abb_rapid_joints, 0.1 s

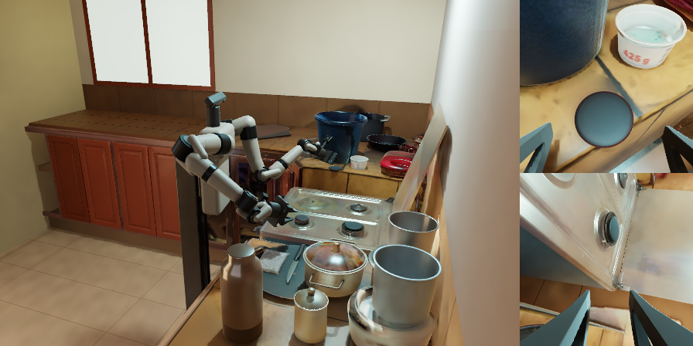R joints -12 105 -27 -111 -20 -44 16, 453 -313 150, 60 69 -42, 40 20 90, 32. L joints -8 -11 38 -119 -8 62 14, 537 493 122, 53 68 -50, 78 -62 -1, 89. Torso joints 710. Base. Camera 657 -1641 807, -23 91 -34, 97 24 0
T_ROB_R: MoveAbsJ [-12.2,105.3,-27.4,-111.2,-19.8,-43.7,15.5], vmax, fine, tool0;
T_ROB_R: g_MoveTo 31.7;
T_ROB_L: MoveAbsJ [-7.9,-11.0,37.5,-119.3,-8.2,61.6,13.6], vmax, fine, tool0;
T_ROB_L: g_MoveTo 89.1;
Set_torso [709.6];
Set_base [0.0,0.0,0.0];

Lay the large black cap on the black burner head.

T_ROB_R: g_MoveTo 32.1;
T_ROB_L: MoveAbsJ [-9.6,-14.0,40.0,-117.5,-14.5,59.2,10.2], vmax, fine, tool0;
T_ROB_L: g_MoveTo 89.8;
